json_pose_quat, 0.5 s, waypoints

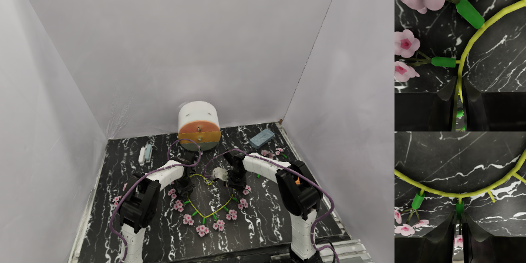R 336 -156 25, 1 15 -99, 99 -16 -1, 9. L 331 100 15, 12 5 -99, 40 -92 1, 5. Camera -93 58 892, 69 -4 -72, -8 -100 -3
{"right": {"position": [0.336, -0.156, 0.025], "rotation": [0.053, -0.761, -0.645, -0.054], "gripper": 0.009}, "left": {"position": [0.331, 0.100, 0.015], "rotation": [0.010, -0.977, -0.204, -0.065], "gripper": 0.005}}

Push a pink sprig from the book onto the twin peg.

{"right": {"position": [0.336, -0.155, 0.026], "rotation": [0.053, -0.763, -0.642, -0.055], "gripper": 0.022}, "left": {"position": [0.331, 0.100, 0.016], "rotation": [0.012, -0.977, -0.204, -0.067], "gripper": 0.000}}
